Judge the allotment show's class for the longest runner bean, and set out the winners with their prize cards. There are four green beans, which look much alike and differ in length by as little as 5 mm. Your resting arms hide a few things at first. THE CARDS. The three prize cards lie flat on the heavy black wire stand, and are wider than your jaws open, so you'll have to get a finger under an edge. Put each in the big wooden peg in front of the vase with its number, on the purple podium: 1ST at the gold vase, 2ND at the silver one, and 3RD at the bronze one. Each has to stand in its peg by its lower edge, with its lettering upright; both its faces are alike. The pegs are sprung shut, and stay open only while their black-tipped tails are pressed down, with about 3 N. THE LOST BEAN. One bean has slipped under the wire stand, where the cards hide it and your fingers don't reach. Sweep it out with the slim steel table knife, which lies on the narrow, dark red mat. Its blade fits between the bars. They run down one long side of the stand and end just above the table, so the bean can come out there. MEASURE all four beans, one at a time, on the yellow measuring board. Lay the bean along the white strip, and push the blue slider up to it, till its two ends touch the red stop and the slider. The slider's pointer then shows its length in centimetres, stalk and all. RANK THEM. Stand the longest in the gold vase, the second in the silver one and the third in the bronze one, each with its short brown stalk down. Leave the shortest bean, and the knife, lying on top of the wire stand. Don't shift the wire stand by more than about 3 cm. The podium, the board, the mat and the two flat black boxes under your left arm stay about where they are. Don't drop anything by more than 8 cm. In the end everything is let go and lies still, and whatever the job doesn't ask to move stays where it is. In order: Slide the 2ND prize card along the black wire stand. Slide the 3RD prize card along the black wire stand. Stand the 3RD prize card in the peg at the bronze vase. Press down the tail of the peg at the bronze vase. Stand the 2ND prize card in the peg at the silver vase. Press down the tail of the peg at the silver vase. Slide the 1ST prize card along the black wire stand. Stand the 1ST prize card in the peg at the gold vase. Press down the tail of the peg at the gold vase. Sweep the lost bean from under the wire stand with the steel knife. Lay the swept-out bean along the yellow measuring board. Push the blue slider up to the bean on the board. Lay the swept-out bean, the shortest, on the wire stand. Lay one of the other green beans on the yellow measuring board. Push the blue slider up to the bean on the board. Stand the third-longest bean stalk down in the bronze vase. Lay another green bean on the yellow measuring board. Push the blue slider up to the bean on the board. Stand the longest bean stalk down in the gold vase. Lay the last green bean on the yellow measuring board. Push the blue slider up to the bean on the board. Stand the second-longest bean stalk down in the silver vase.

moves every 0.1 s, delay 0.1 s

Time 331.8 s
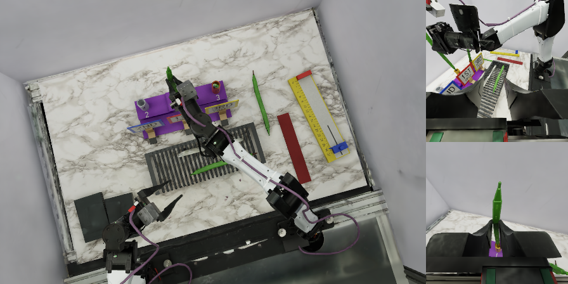C583 R460767333449494586586501551017 L466762250578501563563499422049

R501544501
R502533501
R502520500
R502508500
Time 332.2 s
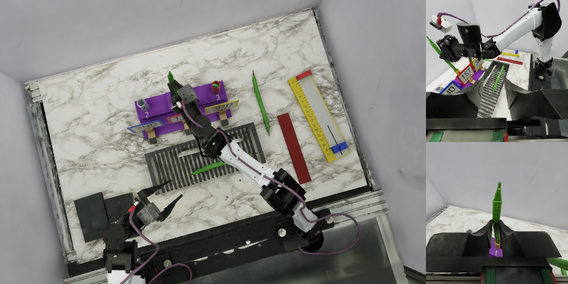C583 R459777333449496586586500551017 L466762250578501563563499422049

R503503500
R503505500500499501531
R502506500500499501531
R502506500500499501528
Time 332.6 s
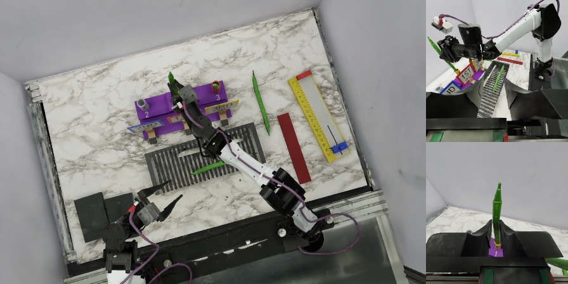C583 R460777333449494586586500551031 L466762250578501563563499422049

R501506499
R500505499
R500503499
hold
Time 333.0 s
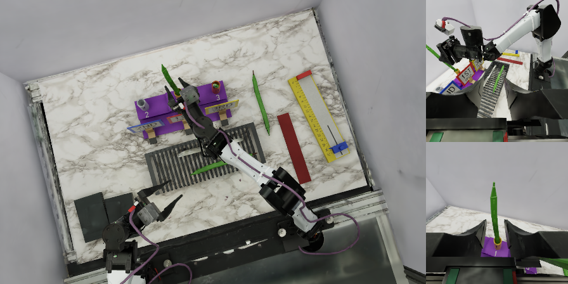C583 R460778333449493585586500552046 L466762250578501563563499422049

hold
hold
R508496487
R517491473
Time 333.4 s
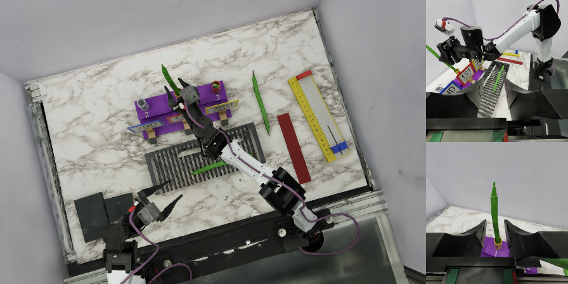C583 R460778333448493585585501552046 L466762250578501563563499422049

R526483459499500499500
R531458452502501503500
R537441452501502504500
R543445452497503502500
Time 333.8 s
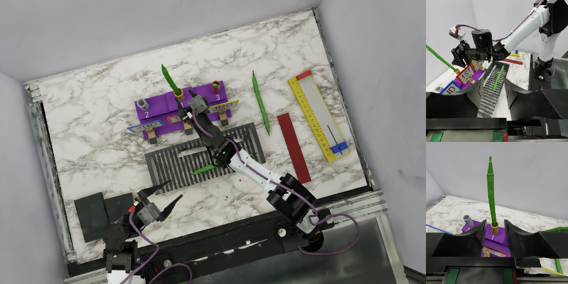C583 R469783324448501585585499552046 L466762250578501563563499422049

R555464459488505496500
R564486466479506489500
R571506472472507484500
R576521475468508480500
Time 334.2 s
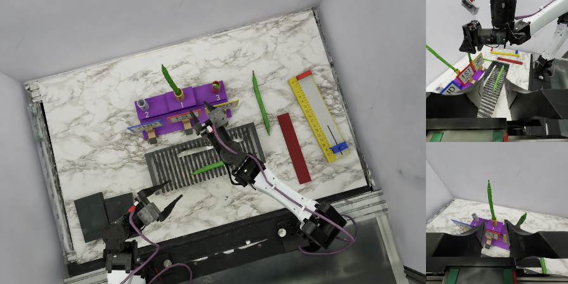C583 R483766311449505586586503551046 L466762250578501563563499422049

R580537482465508479492
R577541485464507479492
R572544491464506482494
R568545495465505484500
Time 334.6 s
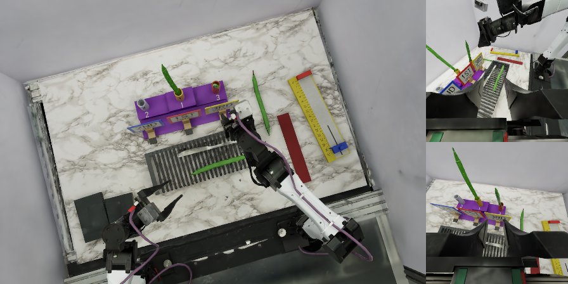C583 R507774309462538584591502541039 L466762250578501563563499422049

R564547498467504486500
R559550502467504487500
R556555504467503487500
R555554504467502487500
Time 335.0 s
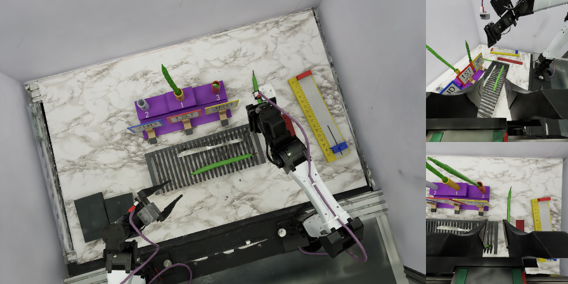C583 R528787313475566571595503530039 L466762250578501563563499422049

R546553504472501488500
R537552504476500490500
R515553502483497493500
R499553503489496495500
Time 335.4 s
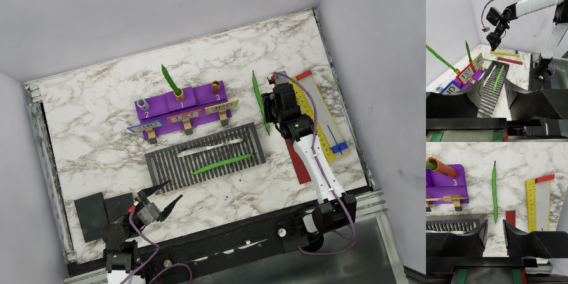C583 R542802317486583554597502523039 L466762250578501563563499422049

R489549504495495497500
R487549506499496498500
R488546505500496498500
R487540505501496498500
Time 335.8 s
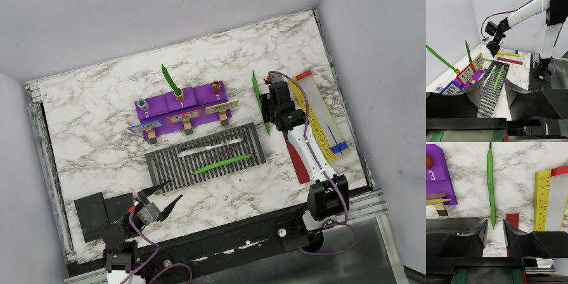C583 R543819318488589545597502522039 L466762250578501563563499422049

R490528505502497499500
R493520504502497499500
R495515503502498499500
R495515501
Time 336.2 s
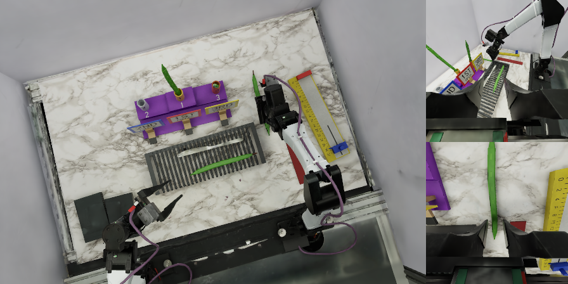C583 R541830320487588545597502524039 L466762250578501563563499422049

R496517498500498498500
R497519497499498498500
R497515496498498498500
R497510497499498498500
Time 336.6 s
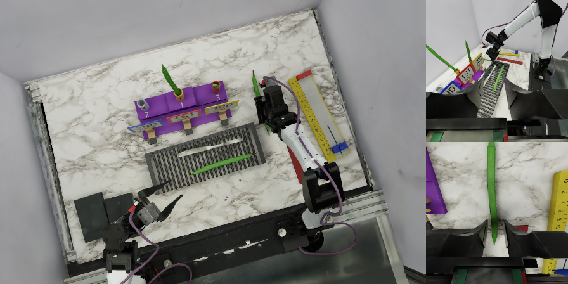C583 R541833320487588547597502524039 L466762250578501563563499422049

R497506497499498498500
R497504496499498498500
R497504495498498497500
R497505495498498497500
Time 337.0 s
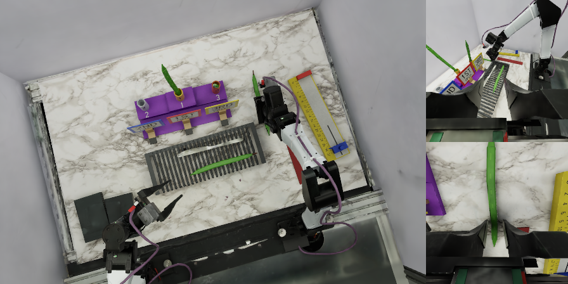C583 R541834321487587547597502524039 L466762250578501563563499422049

R498505495498498497500
R499504496498498498500
R501503497
R502503497
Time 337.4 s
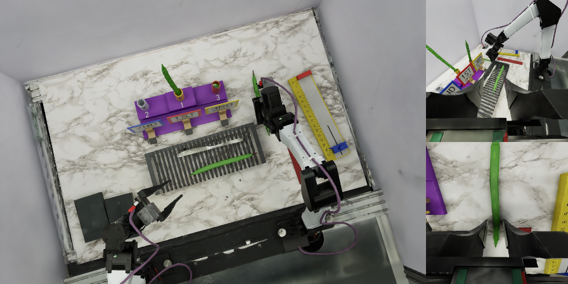C583 R539835320487587547597501525039 L466762250578501563563499422049

R502503497
R502502497
R502502497
R502502497
R502502497
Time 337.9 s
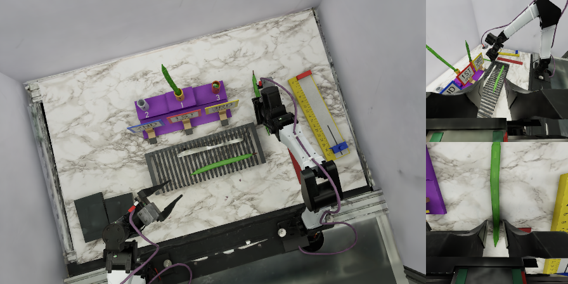C583 R539835320487587547597501526039 L466762250578501563563499422049

R502502497
R501502497
R501502498
R501502498
R501501499
R501502498
R501502499
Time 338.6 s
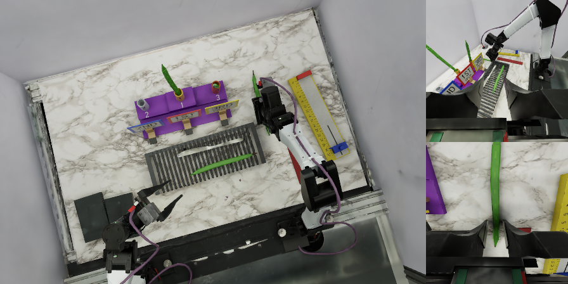C583 R539835320487588546596501526039 L466762250578501563563499422049

R501502499
R501501499
R501501499
R501501499
R501501499
R501501499
R501501499499500500461
R501501499499500500461
R500501499499500500476
R500501499500500500485
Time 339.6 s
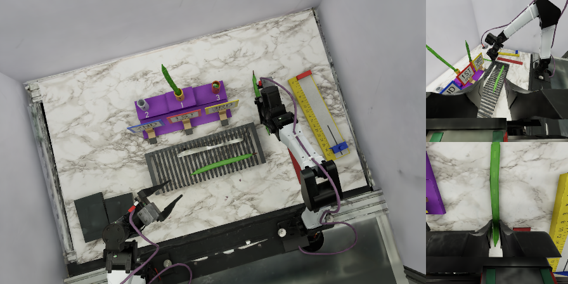C583 R540835320487588546597500526017 L466762250578501563563499422049

R499501499500500500485
R500501499500500500485
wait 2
R500485499
R501470500
R509454499500499501490
R515439502503499501490
R526438504507497501490
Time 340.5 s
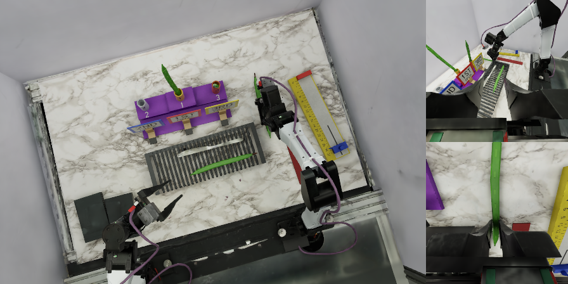C583 R541834317490591540596500526017 L466762250578501563563499422049

R535438507510496502490
R536442512513495503490
R537449511514494502490
R537456508513492502490
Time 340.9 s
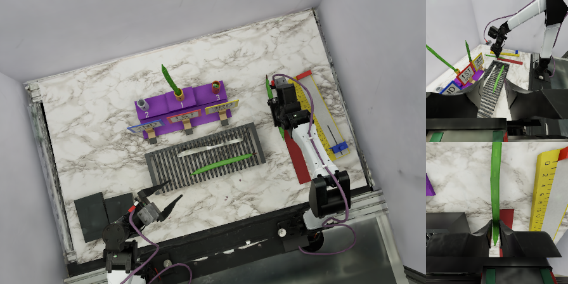C583 R553825314491593537596499527017 L466762250578501563563499422049

R535461505513491501490
R537462505512491501490
R538461505513491500490
R536461506513491500490
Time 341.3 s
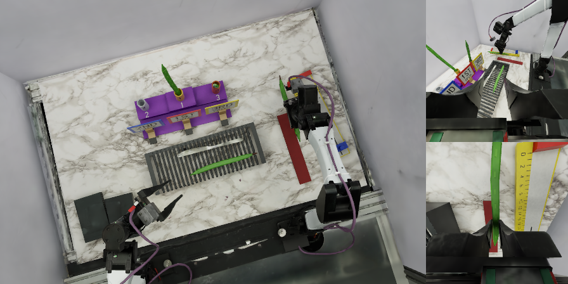C583 R565821312490593537595498531017 L466762250578501563563499422049

R537461505513491500490
R538462505513491500490
R537462505513491499490
R539466507514491499490
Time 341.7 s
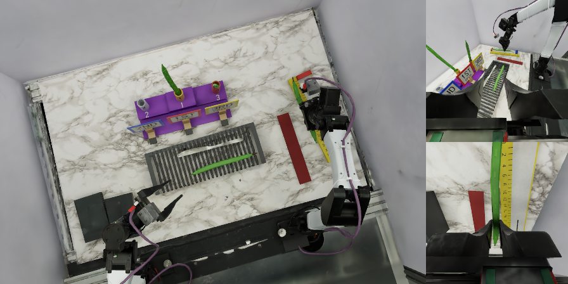C583 R578818310489593536594498534017 L466762250578501563563499422049

R540467509515490499490
R532468512515491499490
R527478517515492499490
R520486521515493498490
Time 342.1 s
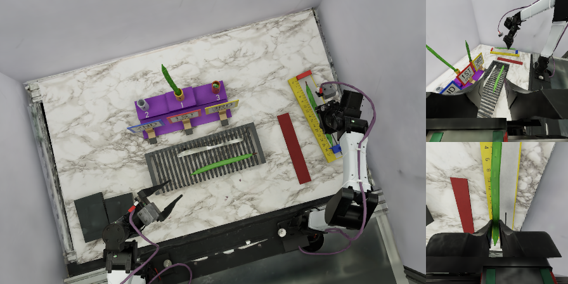C583 R591817306488593535593498537017 L466762250578501563563499422049

R515488524515494499490
R511495524514495499490
R510501523513497499490
R508503522513497499490
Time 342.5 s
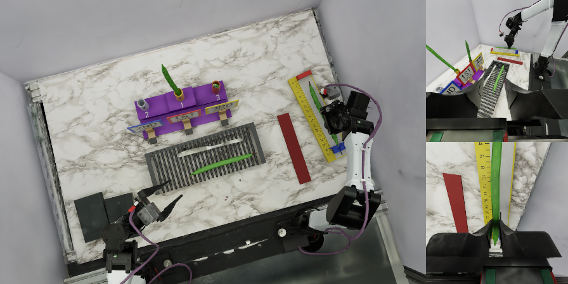C583 R594818307486592537591497541017 L466762250578501563563499422049

R506497523513498499490
R506493524514498499490
R506490525514498499490
R505492523514498499490
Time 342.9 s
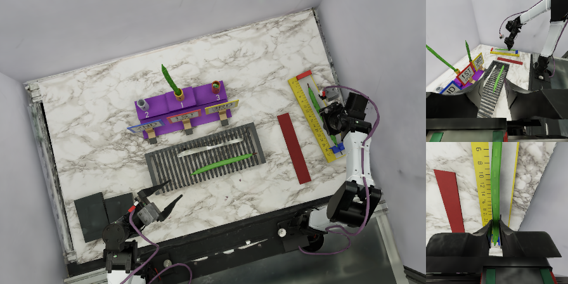C583 R595824307486592536591498542017 L466762250578501563563499422049

R505493522513499499490
R504494522513499499490
R505492522513499499490
R505489523513499499490
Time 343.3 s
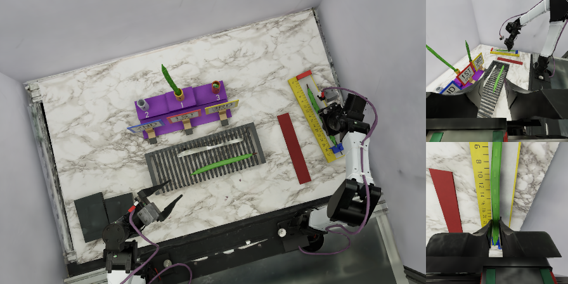C583 R595827307486592536591497542017 L466762250578501563563499422049

R505486522513499499490
R505484522513499499490
R504484522513499499490
R504484521512499500490
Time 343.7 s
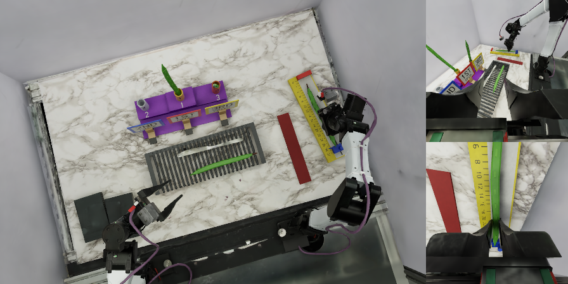C583 R595828307486592537591497542017 L466762250578501563563499422049

R504484521512499500490
R504484519511499499490
R504485517510499499490
R503487513508499499490
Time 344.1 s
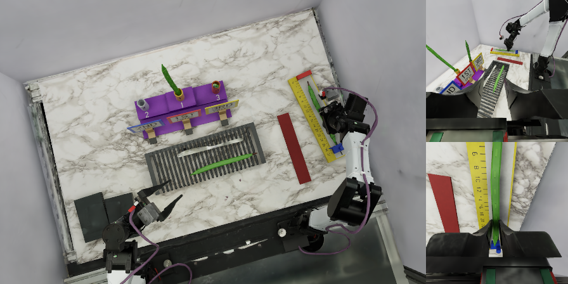C583 R596827310485590541591496542017 L466762250578501563563499422049

R502488509506499499490
R502490505504500499490
R501492503
R500495501
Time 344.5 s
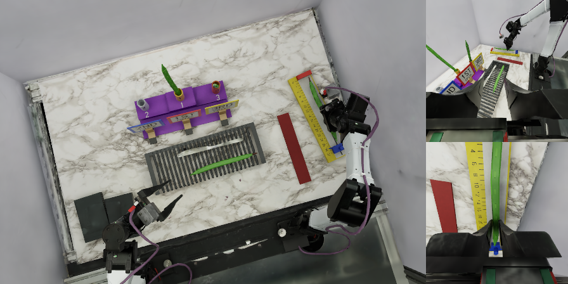C583 R596825312485588545590493543017 L466762250578501563563499422049

hold
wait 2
R500505500499499500490
R500509500499498500490
R500513500499497499490
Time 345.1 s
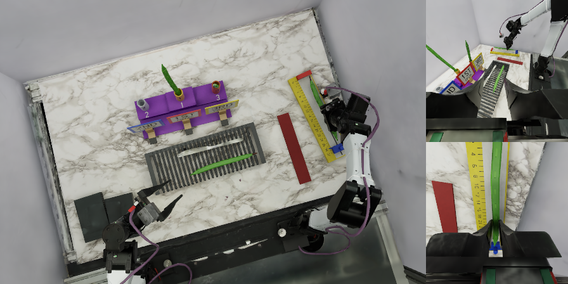C583 R596824313486587546590492543017 L466762250578501563563499422049

R500517499499496499490
R500521498499496500490
R499526496497495500490
R499524495497497501490
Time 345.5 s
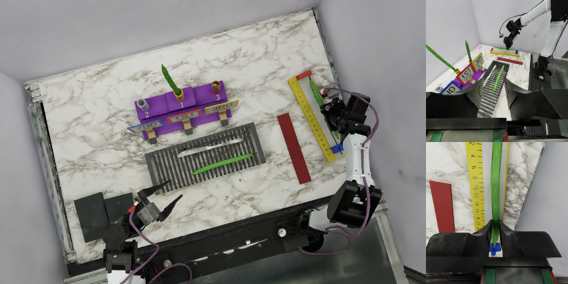C583 R597824314486586548589490545017 L466762250578501563563499422049

R499522496496498501490
R499520495496499502517
R498519494495499502517
R498519494495499502516
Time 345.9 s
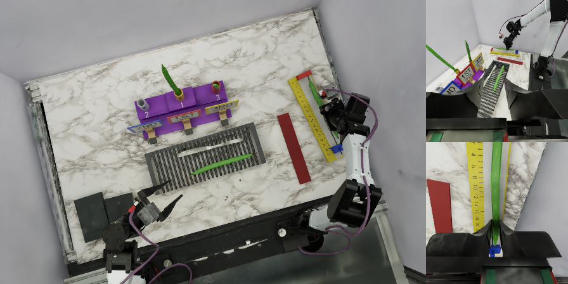C583 R597826314485586549588489547024 L466762250578501563563499422049

R498519493495499501500
R499517493495500501500
R499512494497500501500
R500505497
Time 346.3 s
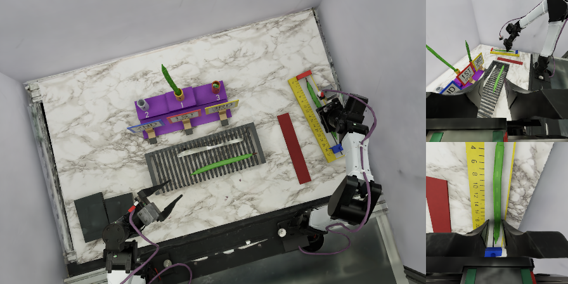C583 R597830313484587546588491547032 L466762250578501563563499422049

hold
hold
R500482500
R500465500
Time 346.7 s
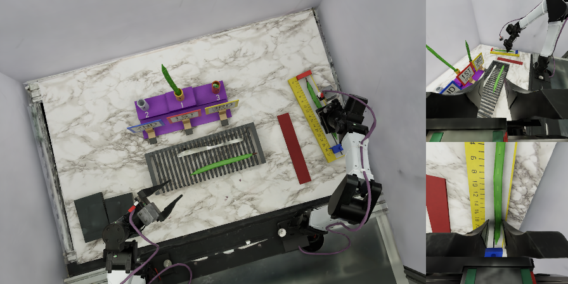C583 R597830312484588545588492547032 L466762250578501563563499422049

R504453491501505500500
R509442485503511500500
R515450470504519500500
R519464460504526501500
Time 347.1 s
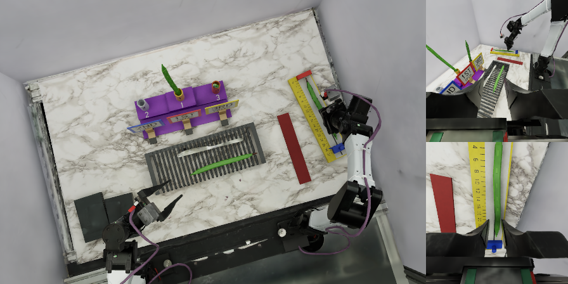C583 R598822310485587546589492544032 L466762250578501563563499422049

R521482452502531502500
R522496448500533503500
R522499459501531502500
R522498468503529500500
